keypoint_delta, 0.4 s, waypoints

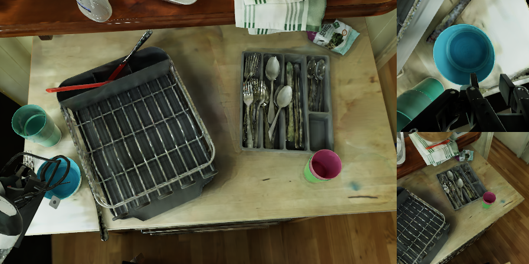R -396 885 136, 9 97 22, -44 24 -87, 30. Camera 1022, 0 95 30, 100 0 0

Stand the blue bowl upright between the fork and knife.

R515465491508496510505501502
